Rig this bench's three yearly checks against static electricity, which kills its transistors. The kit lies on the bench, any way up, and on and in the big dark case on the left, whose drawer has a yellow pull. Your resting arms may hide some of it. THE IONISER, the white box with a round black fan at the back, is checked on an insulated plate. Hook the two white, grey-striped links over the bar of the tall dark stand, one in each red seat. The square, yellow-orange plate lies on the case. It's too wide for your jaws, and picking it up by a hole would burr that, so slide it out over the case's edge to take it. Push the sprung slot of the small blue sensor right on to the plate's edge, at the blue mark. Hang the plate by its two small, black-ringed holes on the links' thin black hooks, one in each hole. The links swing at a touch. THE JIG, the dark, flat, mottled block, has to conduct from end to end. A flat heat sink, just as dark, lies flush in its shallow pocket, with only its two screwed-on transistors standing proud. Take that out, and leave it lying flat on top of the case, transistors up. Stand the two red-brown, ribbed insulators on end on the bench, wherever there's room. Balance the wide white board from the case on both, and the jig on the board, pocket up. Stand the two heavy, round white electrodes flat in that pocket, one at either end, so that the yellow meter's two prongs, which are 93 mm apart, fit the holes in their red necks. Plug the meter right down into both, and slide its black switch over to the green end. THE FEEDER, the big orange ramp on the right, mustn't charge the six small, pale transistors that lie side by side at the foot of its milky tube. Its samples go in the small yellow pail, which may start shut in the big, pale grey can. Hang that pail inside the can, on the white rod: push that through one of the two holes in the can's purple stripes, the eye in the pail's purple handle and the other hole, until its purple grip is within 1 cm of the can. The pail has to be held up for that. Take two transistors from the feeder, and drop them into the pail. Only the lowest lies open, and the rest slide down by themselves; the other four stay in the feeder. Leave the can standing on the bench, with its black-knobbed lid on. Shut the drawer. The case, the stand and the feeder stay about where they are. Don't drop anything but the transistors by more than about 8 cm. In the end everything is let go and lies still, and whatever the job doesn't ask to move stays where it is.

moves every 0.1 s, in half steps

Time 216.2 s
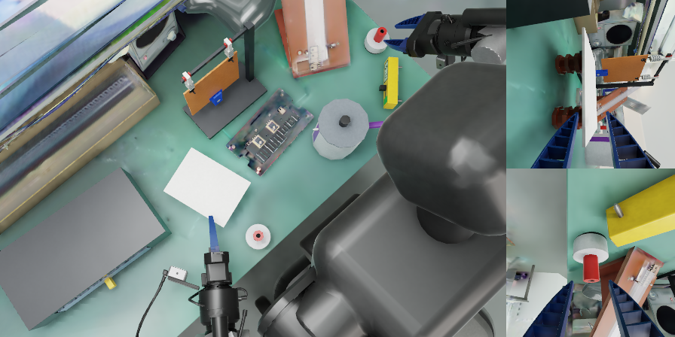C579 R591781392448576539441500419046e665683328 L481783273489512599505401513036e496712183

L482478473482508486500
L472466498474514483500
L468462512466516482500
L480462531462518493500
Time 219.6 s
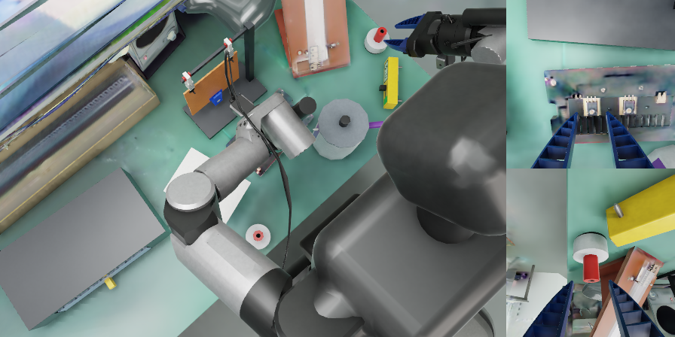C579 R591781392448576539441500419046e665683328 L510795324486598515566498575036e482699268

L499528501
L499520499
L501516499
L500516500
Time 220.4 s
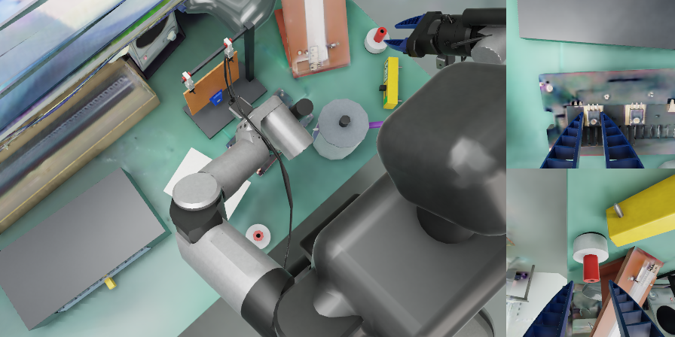C579 R591781392448576539441500419046e665683328 L509799324486598514566499575019e484701268

L500500500500500500479
L500500500500500500486
L501500499500502500486
L501502499500500500486
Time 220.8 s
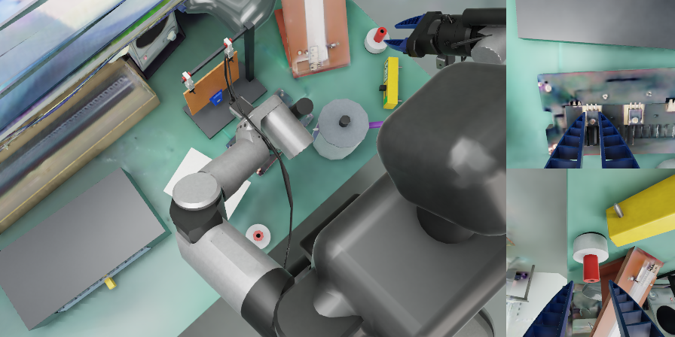C579 R591781392448576539441500419046e665683328 L509799324486598514566499575016e484701268

hold
hold
L500494500
L500486500
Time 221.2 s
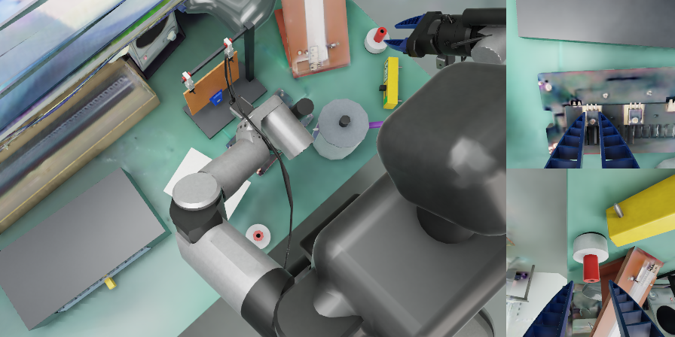C579 R591781392448576539441500419046e665683328 L509799324486598514566499575016e484700268

L500476500
L499468501
L500458506
L500450506
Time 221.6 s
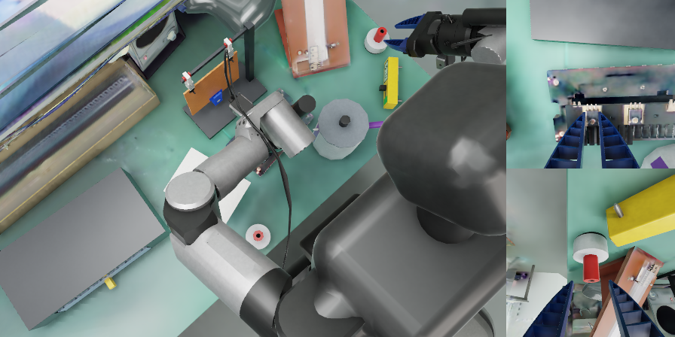C579 R591781392448576539441500419046e665683328 L509792324486598514566499575016e482697268

L500456506
L498468504
L498484504
L500494506
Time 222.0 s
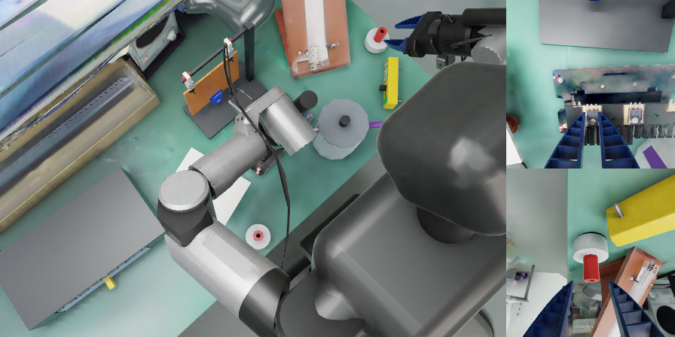C579 R591781392448576539441500419046e665683328 L509787324486598514566499575016e480695268

L500496503
L500496503
L500496503
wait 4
L498488489500494500490
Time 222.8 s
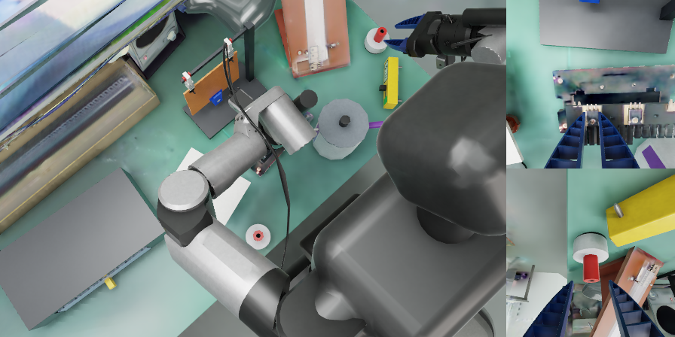C579 R591781392448576539441500419046e665683328 L509786324486598514566499575016e479694268

L493478477500488500490
L486458457500476500490
L480442441500466500490
L468442437500460500490
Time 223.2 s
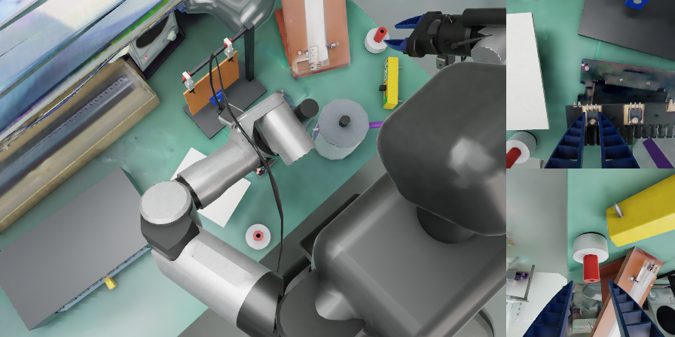C579 R591781392448576539441500419046e665683328 L505777314483598511548499588016e473691263

L459448438500456500490
L439464437500450500490
L424478439500444500490e462496430
L409488436500438500490e464496423
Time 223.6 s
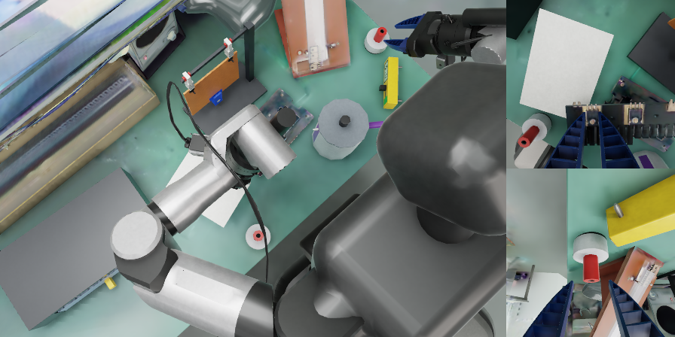C579 R591781392448576539441500419046e665683328 L491770301480598504511499599016e465688251

L405492437499434499490
L399496437499434499490
L398496438500434500490
L396500437500432500490
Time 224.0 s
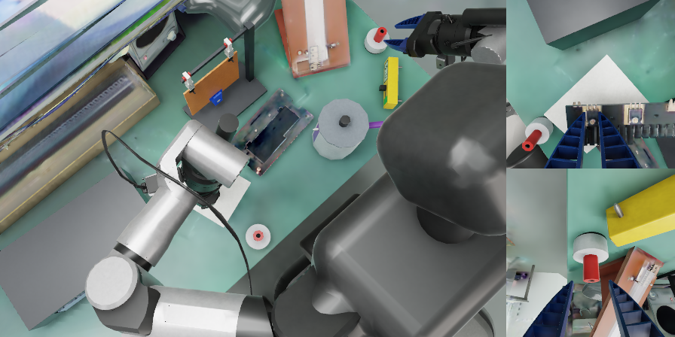C579 R591781392448576539441500419046e665683328 L471768288481598494463499593016e459684236

L398502438500432500490
L398506438499432501490
L396506440499432501490
L403508447500432500490
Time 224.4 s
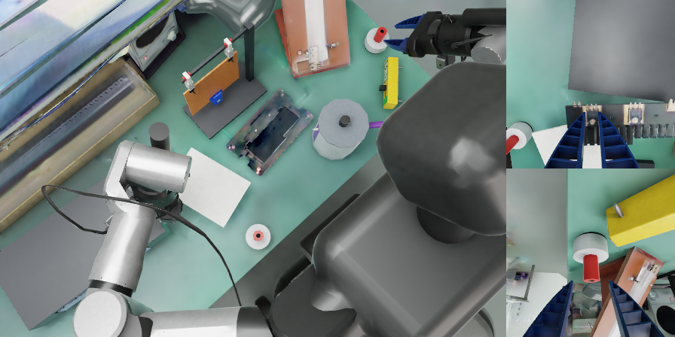C579 R591781392448576539441500419046e665683328 L450769277486598485423499563016e457681226

L407508452500434500490e503510476
L426510464500442500490e503518492
L442510474499448499490
L460510485499460499490
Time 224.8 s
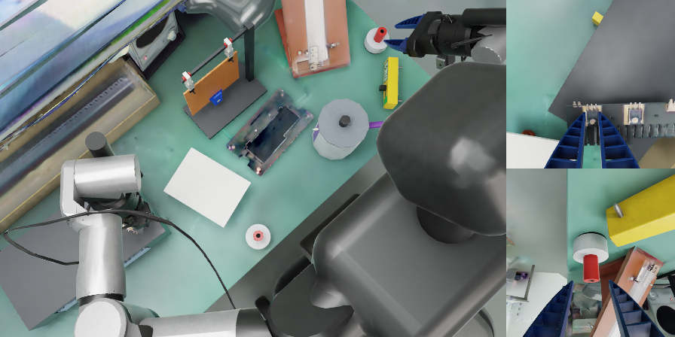C579 R591781392448576539441500419046e665683328 L435770270493598481404499528016e458683224

L465506488500468500490
L478516493500480500490
L485528498500488500490
L496534498
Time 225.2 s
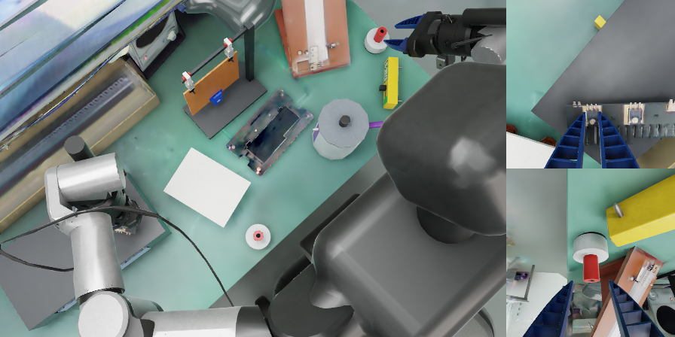C579 R591781392448576539441500419046e665683328 L430774269496598481401498514016e458685226

L500534494
L502528493
L502522496
L500512494
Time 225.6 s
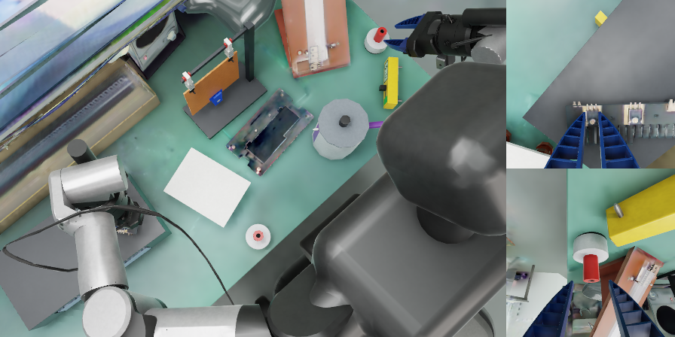C579 R591781392448576539441500419046e665683328 L430778269496598480401499514016e459687227

L502506496
L502504496
L502504496
L502504496
L502504496
L500504497
L500504497
L500504497
L500502497
L500502497
L500502497
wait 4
L500502497500500500520
L500502497500500500520
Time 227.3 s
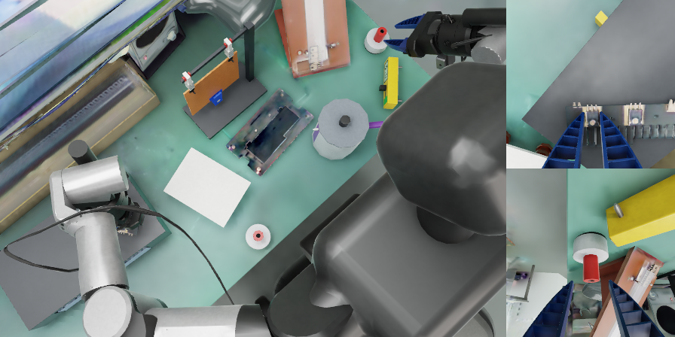C579 R591781392448576539441500419046e665683328 L430778269496598480401498514026e459687227

L500502497500500500514
hold
hold
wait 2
L504482504
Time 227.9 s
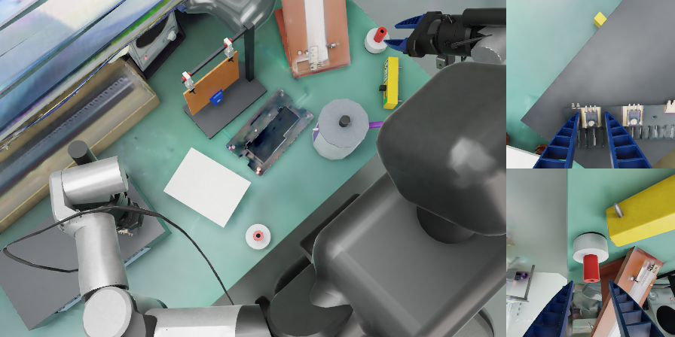C579 R591781392448576539441500419046e665683328 L431778268496598480401499514033e459687227

L505462509
L504444520501502501500
L508436530503504503500
L530446543505512506500
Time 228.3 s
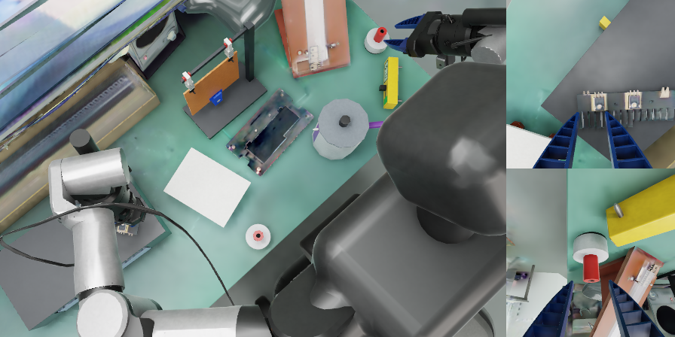C579 R591781392448576539441500419046e665683328 L434769271495598479401499516033e458684227

L548458551507520507500
L577470560507524507527
L595478565507524507527
L610486571510522505515
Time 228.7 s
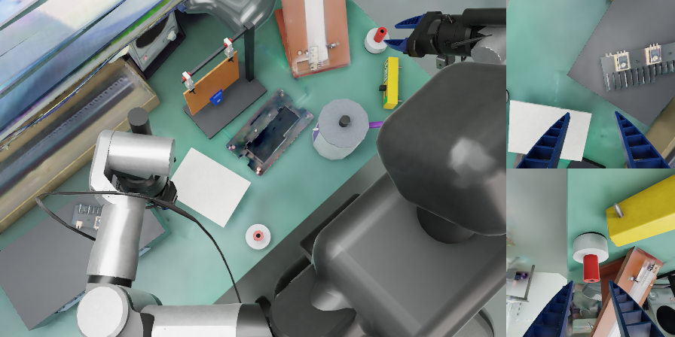C579 R591781392448576539441500419046e665683328 L452764282488598484405494531059e458684231

L612488569510518505500
L613490571508516503500
L610492573510514502500
L607498579511512501500
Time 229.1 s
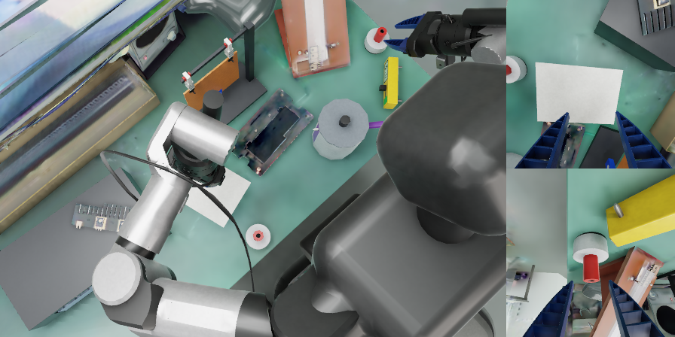C579 R591781392448576539441500419046e665683328 L475764296485599491409490539060e462689242

L606502580510510499500
L601510584511510498500
L592518587513510497500e542508578
L578538588516514488500e538512555
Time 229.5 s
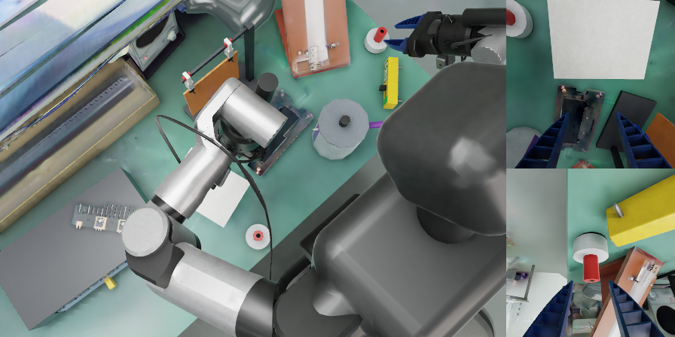C579 R591781392448576539441500419046e665683328 L496768313489599500412490546060e470694257

L561550590518520484500
L539566580518522478500
L529576576519524473500
L513568558516518475500
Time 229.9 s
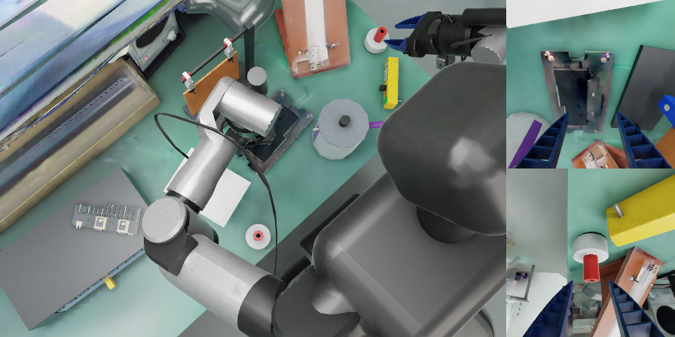C579 R591781392448576539441500419046e665683328 L505782329507599514421497561060e476700260

L512554550514514480500
L506534540512508487500
L503522527508504491500e520520504
L500508516504502496500
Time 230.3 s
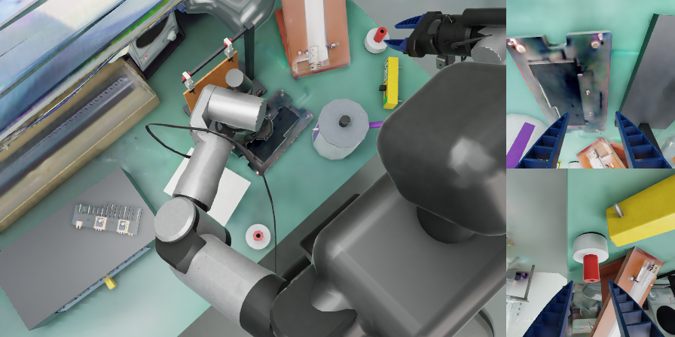C579 R591781392448576539441500419046e665683328 L507790335517597519425500566060e480704261

L498500510
L497494508
L497494508
L497494508
L497494508
L497496505
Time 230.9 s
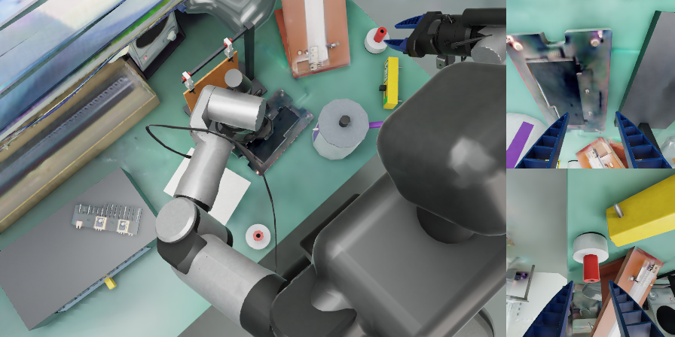C579 R591781392448576539441500419046e665683328 L507790336518596520425500566060e481705261

L497498503
L497498503
hold
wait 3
L503516503
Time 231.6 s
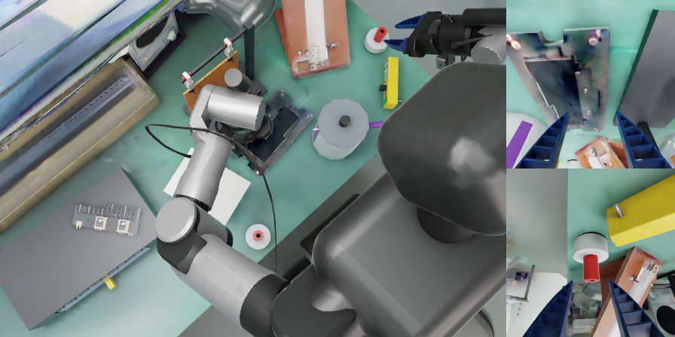C579 R591781392448576539441500419046e665683328 L507790337517596520425500566060e481705261

L505534509
L511540506
L510540502
L507530499
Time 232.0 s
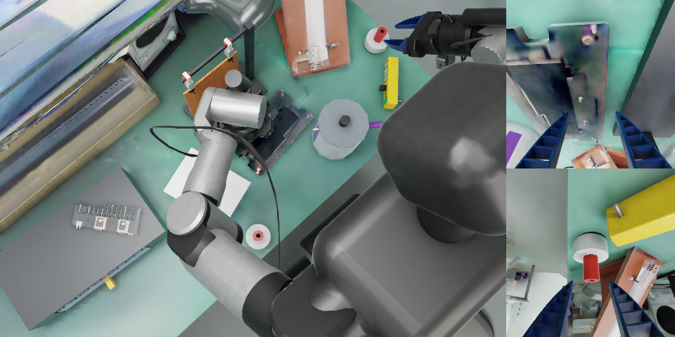C579 R591781392448576539441500419046e665683328 L508797339517596521425499566060e485707263

L506524498
L503518497
L504518496
L504512496
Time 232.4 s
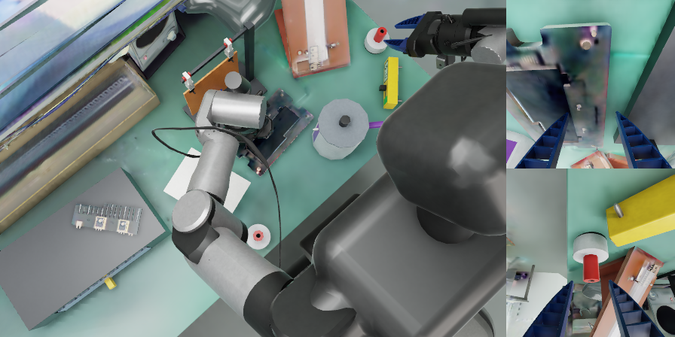C579 R591781392448576539441500419046e665683328 L508800339517596521425499566060e487708264

L506506495
L504504496499500499460
L504504496499500499460
L503504497499500499460
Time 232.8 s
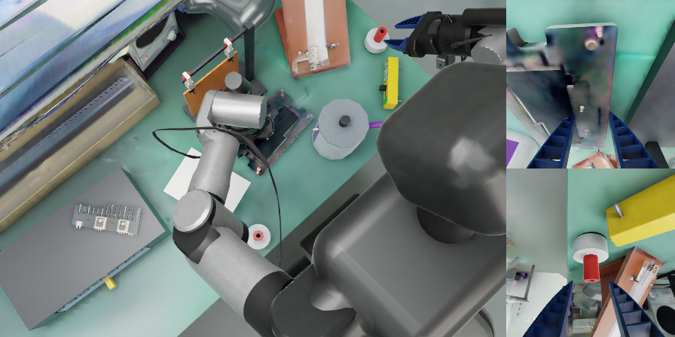C579 R591781392448576539441500419046e665683328 L509800338518596520425501566042e487708264

L500502500500500500460
L500502500500500500460
L500502500501500501460
hold
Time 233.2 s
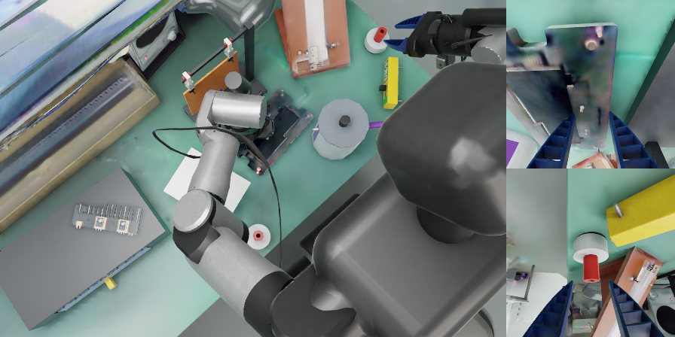C579 R591781392448576539441500419046e665683328 L509800338518596520425500566042e487708264

hold
hold
hold
L500496500
L500488500
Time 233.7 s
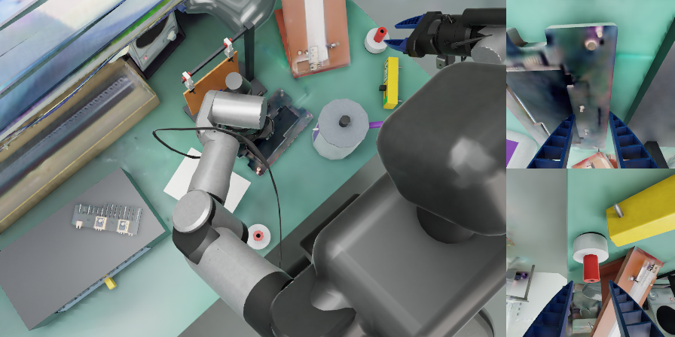C579 R591781392448576539441500419046e665683328 L508800338518596520424500565042e487708264

L501478499
L504468502
L504458504
L502450506
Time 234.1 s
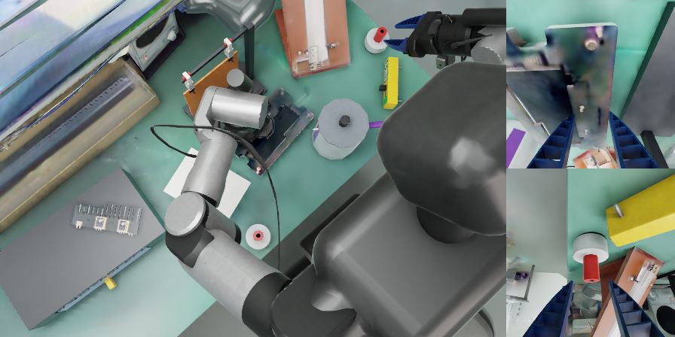C579 R591781392448576539441500419046e665683328 L508794338517597520424500565042e484706263

L502458506
L501468504
L503482503
L503490503
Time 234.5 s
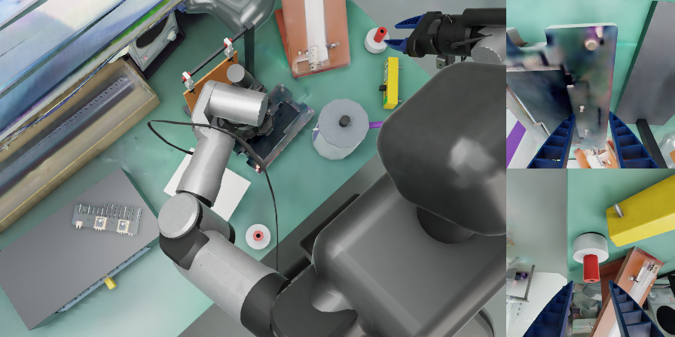C579 R591781392448576539441500419046e665683328 L508789338517596520425500566042e482704262

L504494502
L504496502
L503496503
L503496503
L503496503
L503498500
hold
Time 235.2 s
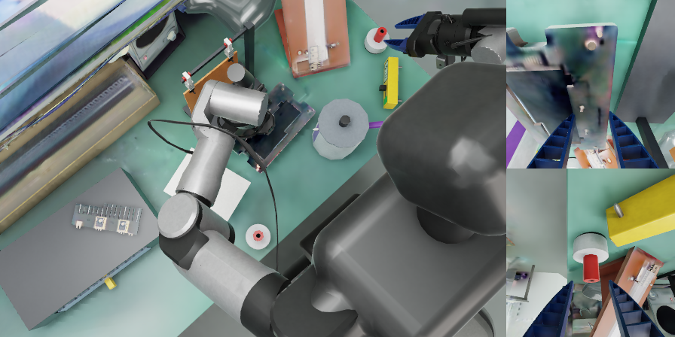C579 R591781392448576539441500419046e665683328 L508788338518596520425500566042e482704262

hold
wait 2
L495484497
L492466494
L482450489499502499490
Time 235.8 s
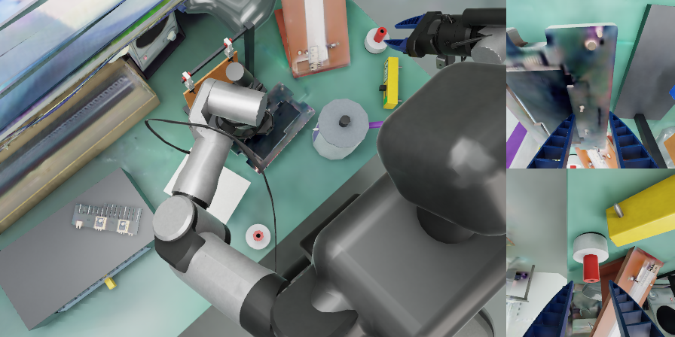C579 R591781392448576539441500419046e665683328 L508784337518596519425501566042e479703261

L478442484
L465456469500508500490
L459472456501514501490
L446488436499522501490
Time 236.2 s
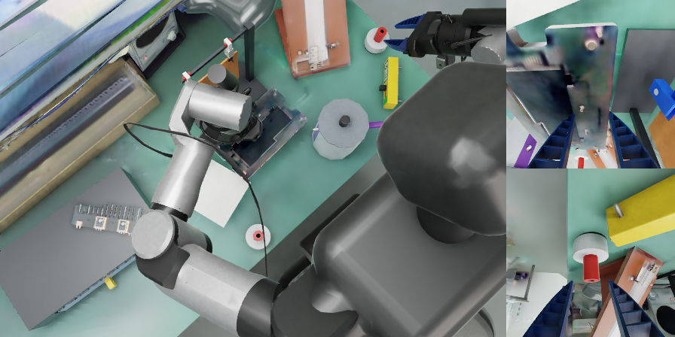C579 R591781392448576539441500419046e665683328 L500776329520596518431501572042e472699254

L441494424500528500490
L442496428500534500490e472498442
L450498437500540500490e483500456
L466498453499546499490
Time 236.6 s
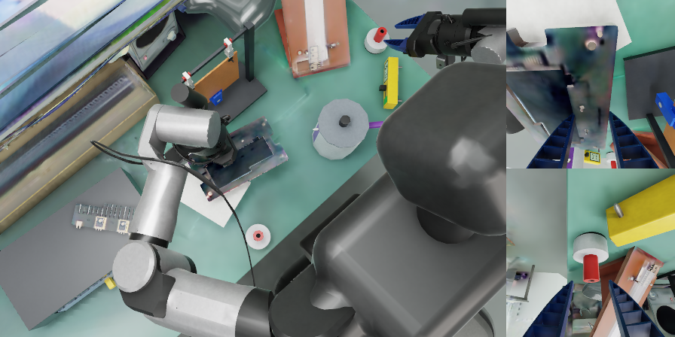C579 R591781392448576539441500419046e665683328 L490775316524596511455501589042e466697244

L467500457497552500490
L471500464500554500490
L472502466500554500490
L478502469499554501490
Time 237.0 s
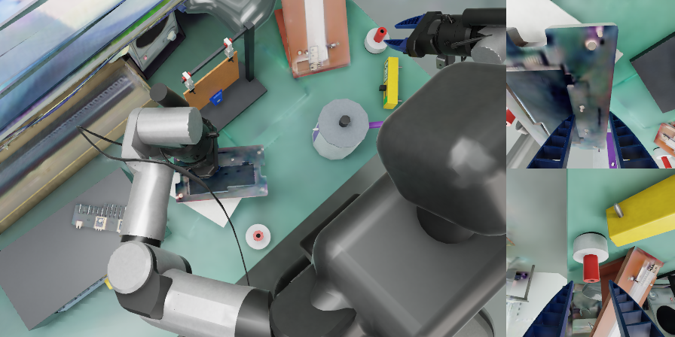C579 R591781392448576539441500419046e665683328 L484775308527596501495500600042e465695245

L485502474499554501490
L494504478497554500490
L500504482497554500490
L501502486499546501490e510506518
